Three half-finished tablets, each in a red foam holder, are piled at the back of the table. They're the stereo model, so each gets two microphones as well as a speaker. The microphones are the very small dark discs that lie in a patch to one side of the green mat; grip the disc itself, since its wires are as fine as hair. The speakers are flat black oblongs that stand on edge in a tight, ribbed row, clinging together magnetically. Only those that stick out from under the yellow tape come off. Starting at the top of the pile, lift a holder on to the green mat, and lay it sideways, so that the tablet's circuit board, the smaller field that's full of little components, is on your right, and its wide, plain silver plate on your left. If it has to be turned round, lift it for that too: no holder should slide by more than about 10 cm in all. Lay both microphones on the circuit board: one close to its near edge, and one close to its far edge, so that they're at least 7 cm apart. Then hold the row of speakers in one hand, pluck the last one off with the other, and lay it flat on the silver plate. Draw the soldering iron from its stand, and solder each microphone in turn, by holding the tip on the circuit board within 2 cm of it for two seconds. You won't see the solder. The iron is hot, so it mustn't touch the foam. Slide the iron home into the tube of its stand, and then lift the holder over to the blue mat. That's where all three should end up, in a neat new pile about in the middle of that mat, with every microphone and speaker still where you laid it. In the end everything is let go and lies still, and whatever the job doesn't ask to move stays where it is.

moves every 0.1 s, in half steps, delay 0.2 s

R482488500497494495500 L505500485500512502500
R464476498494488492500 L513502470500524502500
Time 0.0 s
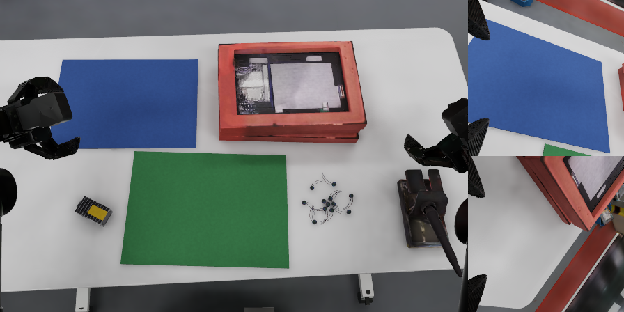C567 R607697363485563576577459549095e587653233 L425697359529578556530548418095e420651238

R422462499491476484491 L516506446497540503490
R396458497487468477491 L522508431495552505490
R373464498485460474484e519486523 L520510420494558507484
R367474499484456472487e518480537 L524508419494562507488
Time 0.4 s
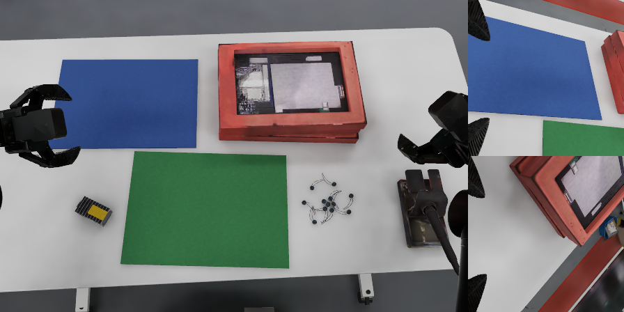C567 R591691362481572567562456565088e588652236 L430697348543579543502547412087e413648237

R366488496482456469484 L524508419496562507485
R363492498484456472489 L523506423496562507490
R364494496484456472485 L524508419494562507486
R367494497482458471489 L525504424496562507490
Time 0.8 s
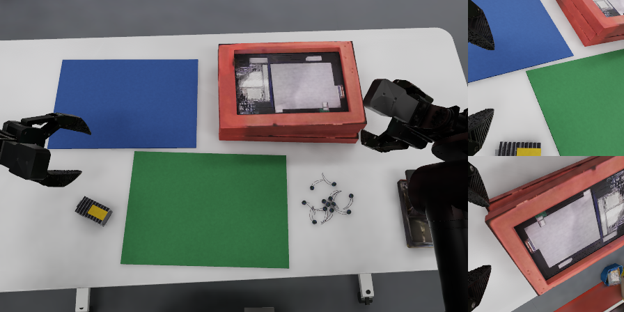C567 R568689360478582553535456583073e588649243 L436698333553582522465545418072e407643239

R379492500485462474487 L525504424496562507486
R393488501488466479492 L526504422496562507490
R426488500491476484493 L528504422496562507486e487464538
R448488503494484488500 L527506424494562507490e489462539
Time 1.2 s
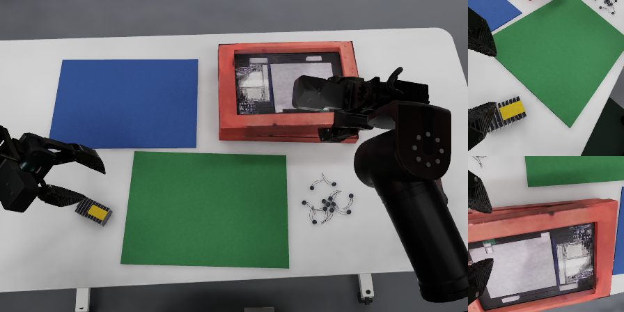C567 R546689359482591537504463593059e583645254 L441699316553585495430540441057e404638246

R475494503497492495500 L516508430494556509488
R487498501 L518506438496548507492
L516504456497534503493
Re514492503 L513502470500524502500e492478517
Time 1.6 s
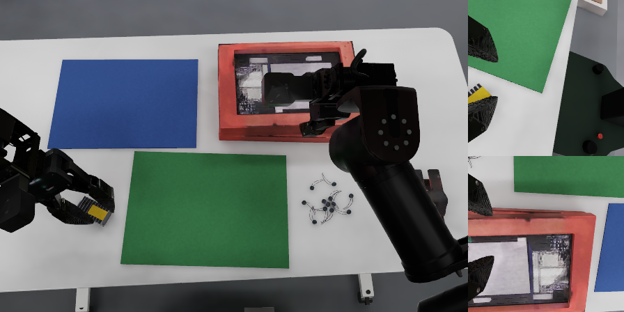C567 R539687360484593534496465594055e580642260 L446700301542586472410535474043e404632252

Re514492503 L505502485500512500500e489478512
L493500494499506504500
hold
hold
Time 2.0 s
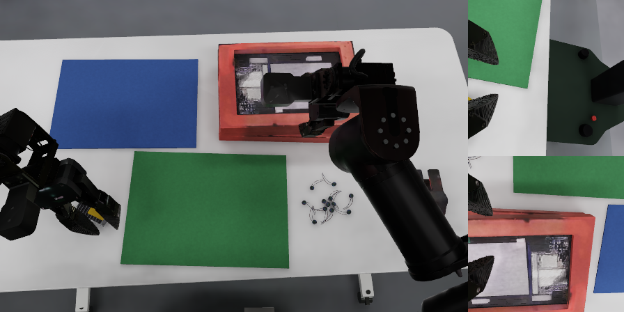C567 R539688359484593534496465594055e581641260 L448700298539586468408535481040e403630254

hold
hold
hold
hold
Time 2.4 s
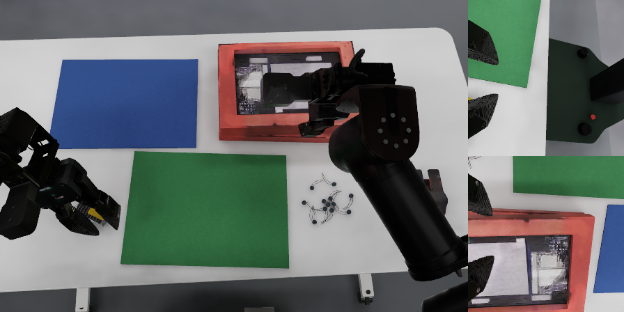C567 R539688359484593533496466594055e581641260 L448700298539586468408535481040e403630255

hold
R497522497
R491542496
R490558490
R488556489
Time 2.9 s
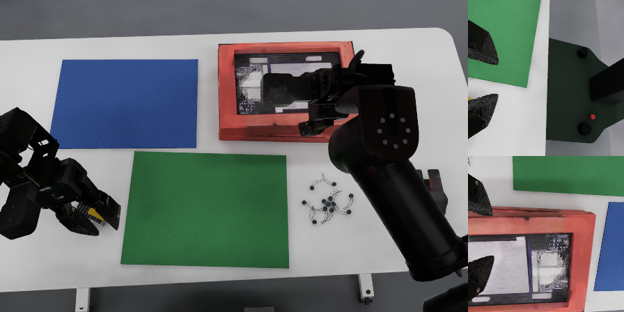C567 R539690360484593535496464593055e581642260 L448700298539586468408535481040e403630255

R494540492
R495526493
R497512497500498500460
R497508497500498500460
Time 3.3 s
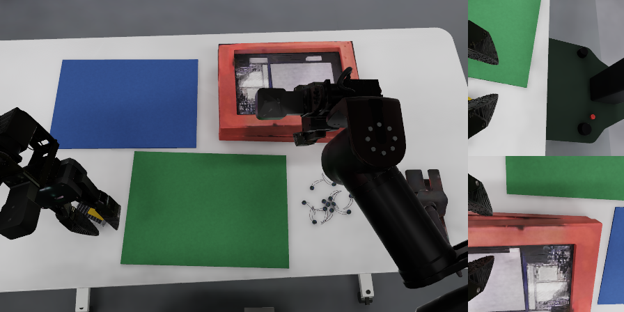C567 R538698359484593534496465594055e579643258 L448700298539586468408535481040e403630255

R497506495500498500460
R499504496500500500466
R498504498498500500466
R498504498498500500466
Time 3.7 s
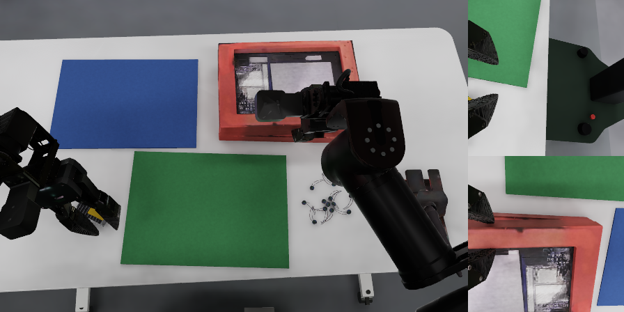C567 R537698359484593534495465593035e579643258 L448700298539586468408535481040e403630255

R498504498
R498504498
R498504498
R498504498
R498504498
R498504498
R498504498
R498504498
R498484489500494500490
R498464483500490500490
R497470460502472500490
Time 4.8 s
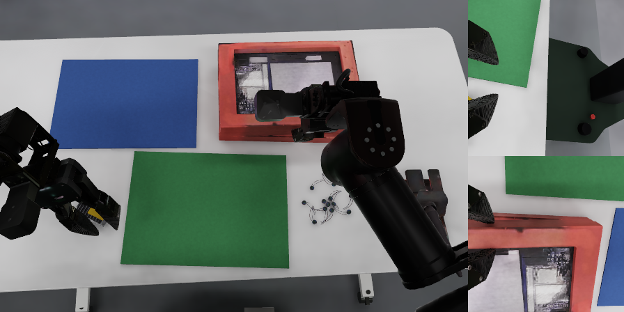C567 R537697357483593532493466594035e582643257 L448700298539586468408535481040e403629255

R496484444504458501490 Le486480507
R503490431502452500490 Le484474509
R508478438502454500490 L491500502
R504464446504452501490
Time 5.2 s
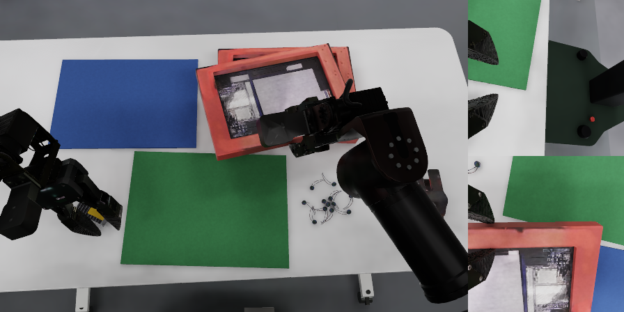C567 R534696345475593526469467589035e589643253 L447700298539586468408534481040e402628255

R500460447504452501490 L506500499
R496456452504452501490 Le487480505
R494454456504452501490 Le487478505
R488448462504450499490 L494500501
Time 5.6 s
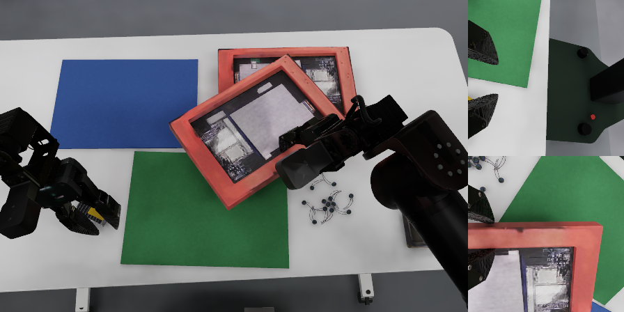C567 R532691331466593515439467572035e599639250 L449700298540586468408535481040e402627256

R482450461504450499490
R473454463504450501490
R471458463504450501490
R465466465502448500490e494466546
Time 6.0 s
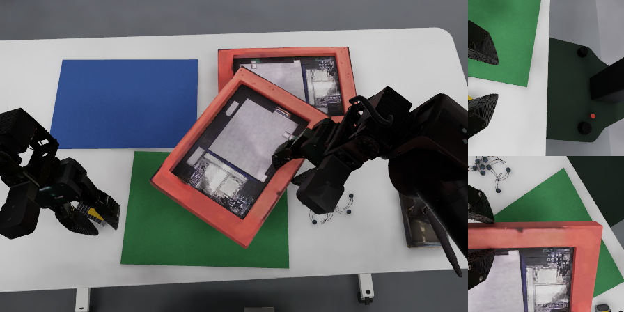C567 R529683321463593503417466545035e602633254 L448700298539586468408534481040e401625257

R458472466502448502490e486464552
R456492470504448501490
R452508469504450501490 Le493490503
R449558470500456502490 Le493490503
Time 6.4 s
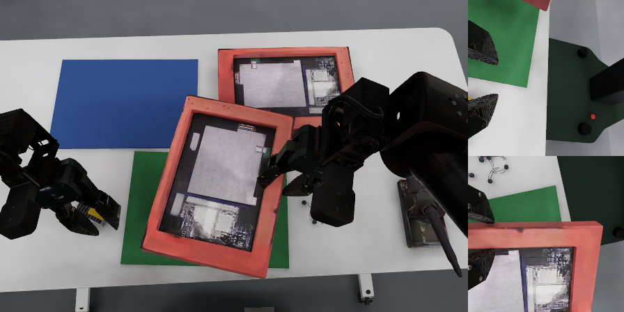C567 R522680313464593490407466511035e598629262 L448700298539586468408534481040e400624257

R454596475500464502490e438510531 L496500501
R468610480498476500490e442516520
R476596486500482500490
R482568496500492502490 L525500497
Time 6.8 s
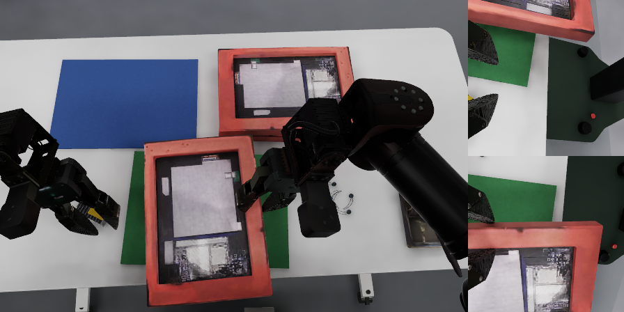C567 R514697307469593481407466486035e588631268 L447700298539587468408534481040e400624257

R486546497 L548498496
R491520504 L575496494
R492506508 L592496494
R492500508 L577496493
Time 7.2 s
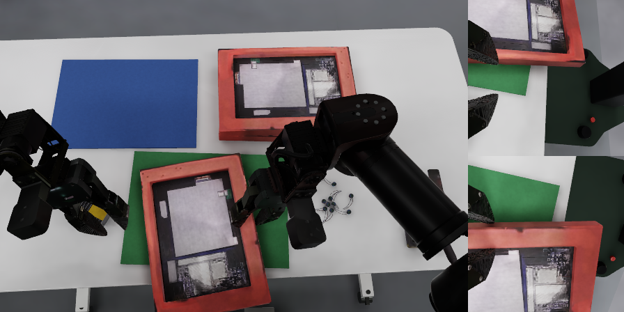C567 R513710305470593479408466482035e581633269 L458700298539587468408534480040e401625257

R492502508 L553496493
R492502508502502502520e501492506 L523498499
R492502508502502500520e503492507 L508500500
R497500505500502498518
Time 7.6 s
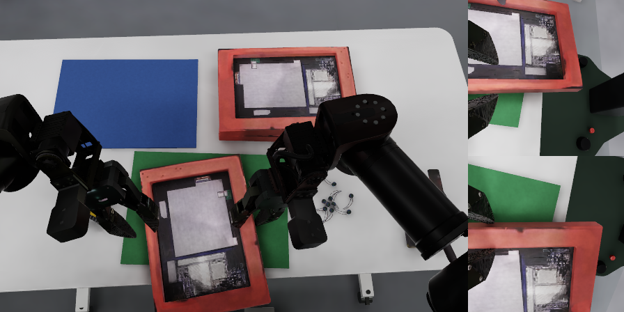C567 R513710306468592479408465482036e581633269 L467699297539586468408534481040e403627257

R501498504500500500508
R501498504
R501498504
R499496504
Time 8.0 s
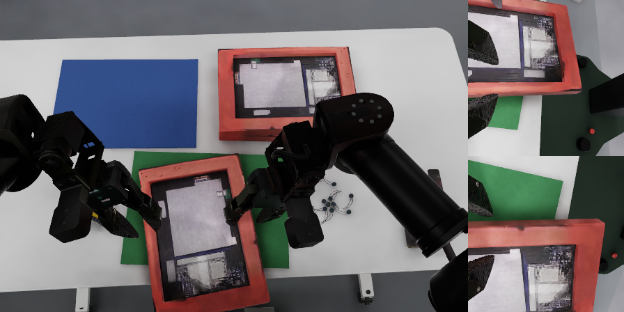C567 R512711306468593479408465483053e581632270 L467699297539586468408534481040e403627257

hold
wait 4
R500478500 L501520496
R500454500 L500540492502498500500
R523458509502522492500 L500548490
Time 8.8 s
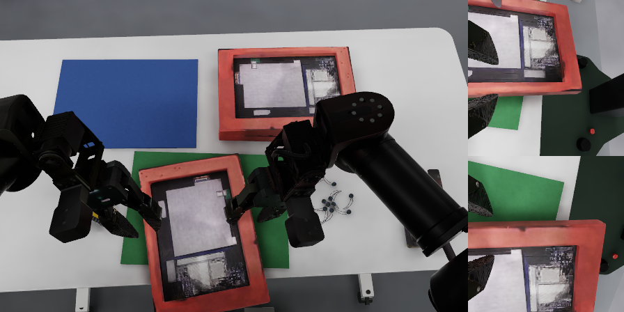C567 R512708306468592479408464483053e583632269 L467700298539587468408535482040e403627257

R544472514502544484500 L500544492
R557492509498554481490 L501530496
R559500513498558483490 L500516498
R558504515498558483487 L502506500498498498460
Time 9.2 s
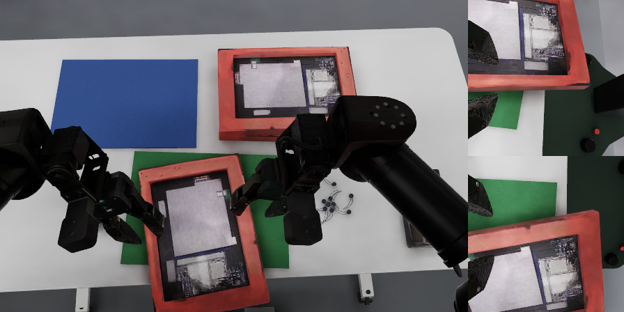C567 R518702309473595487404474507052e591633264 L467709296539587469408534481040e405630256

R560506516500558482491 L500502500498498498460
R556504515500560482489 L500500500500500500469
R557504513500560484492 L502500500500500500478
R556504515500558484490e515504479 L500500500500500500478
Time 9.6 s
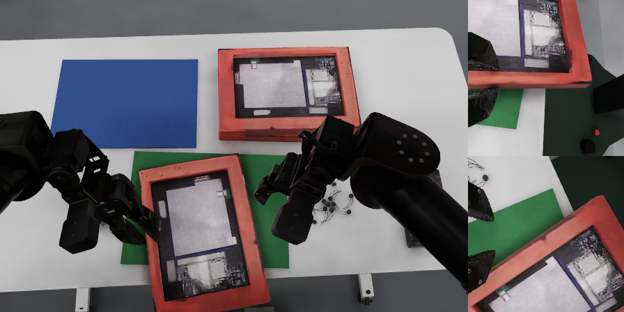C567 R529703313483598496413486548038e598636255 L467710296539586469408535480022e406631257

R556504517498558481493e508500490 L500500500500500500478
R549506511498550483491
R537506508499542485494
R526506502498530489494
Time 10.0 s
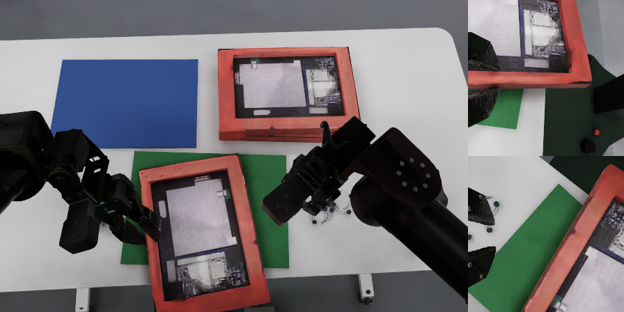C567 R542704318496600501442497581027e600637251 L467710296539586469408535480022e406631257

R514504501499520494500e504492509
R506504499498508498500e508488508
R504500499
hold
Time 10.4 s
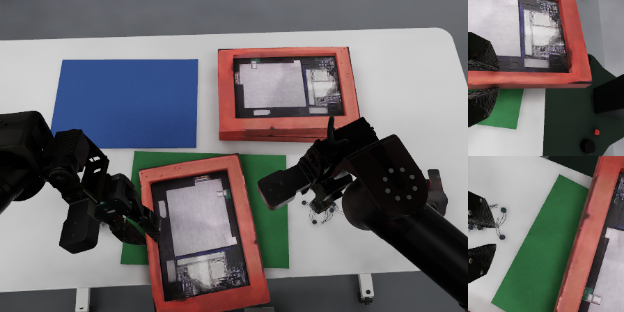C567 R544704318499600500452499588023e599638252 L467710296539586469408535481022e406631257

R502502498
R502502498
R502502498
R503502497
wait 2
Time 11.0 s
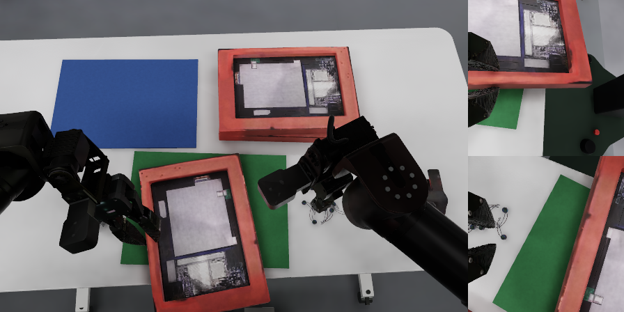C567 R545704318500600500452499588022e600637252 L467710296539586469408535481022e406630256

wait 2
R518510512 L502474498500498500490
R539518527 L502448498500496500490
R562520545 L510424492500478498490
R568518554 L515416487502462498490
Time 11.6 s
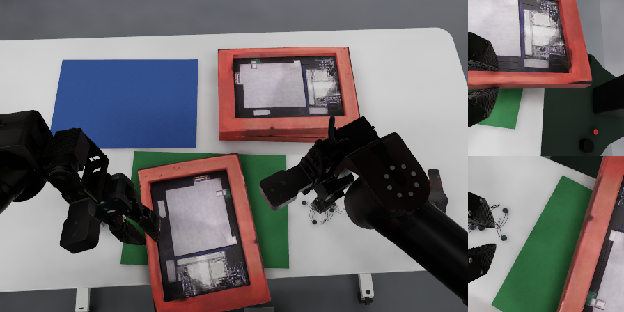C567 R549708320500600499450501587022e601636253 L467704296540587470409534476022e400628252

R562520551e513476515 L520446476502454498490
R552524542e509480516 L525482473500452498490
R530522523 L527508471500450498490
R510520508 L530514476500450498490
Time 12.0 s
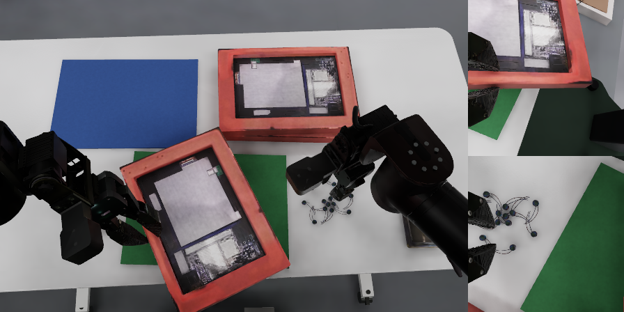C567 R560712328499600500452500588022e602633255 L472696293548587487423534446022e389625240

R500510502502500500478 L536518477500450500490
R498504502502500500478 L540520478500450500490
R500504500500500500484 L545516481500450498490
R500506500500502500493 L546516486500450498490e523548460
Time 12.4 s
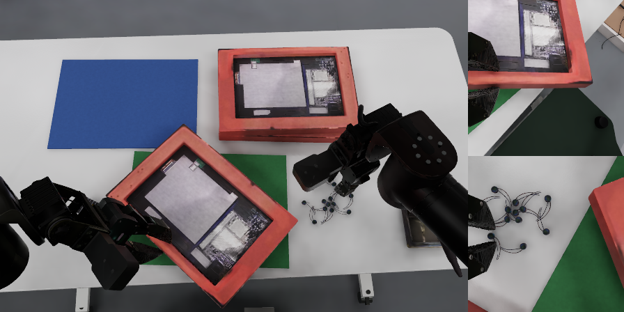C567 R560713329500600501452499588008e602632255 L478701291549587506449534421022e387627229

R500506500500502500493 L554514489499452496490e543566465
R500506500500500500493 L561510491499452496490
R500506500 L555504500501454496490
R500506500 L558500499501460496490
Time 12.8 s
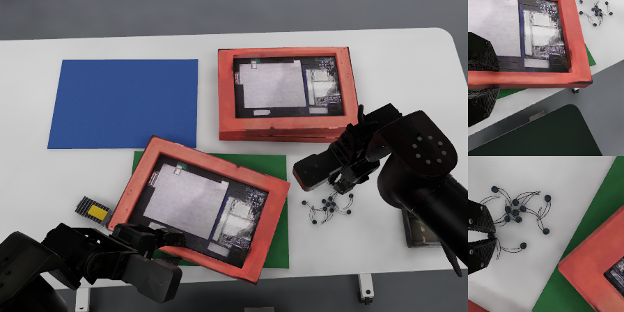C567 R560713329500600501452499588008e602632255 L486705290543587523482534408022e394637223

R500506498 L540508503503472497490
R500506498 L531516501503486497490
R500506500 L510520502500494500490
R500506500 L503514503
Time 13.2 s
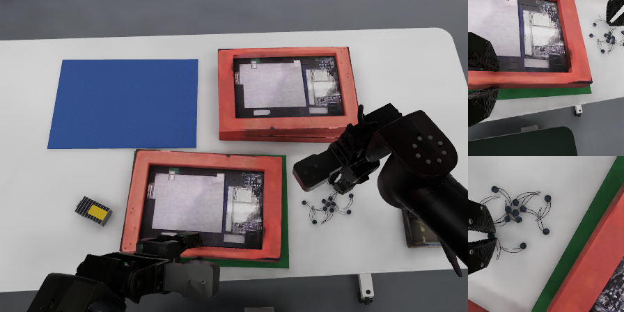C567 R560713329500600501452499587008e602632256 L492707290539587531498534406022e403646221

R500506500e505492503 L501506504
R500506498e505492505 L502506502
R502506498 L502504502502500500519
R500506498 L502500502502500500519
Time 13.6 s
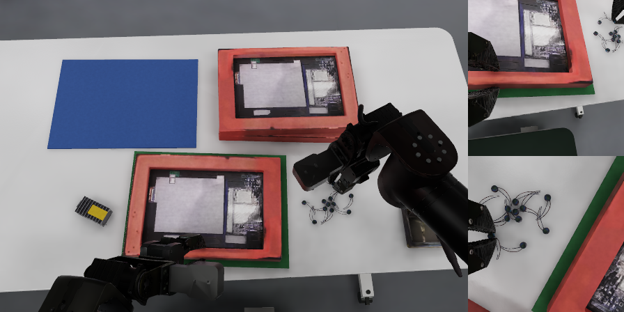C567 R560713329499600501452499588008e603631256 L492710290539587531499534406022e404647221

R500506498 L502500502500500500517
R500506498 L500502498500500500507
R500506498
R502506498
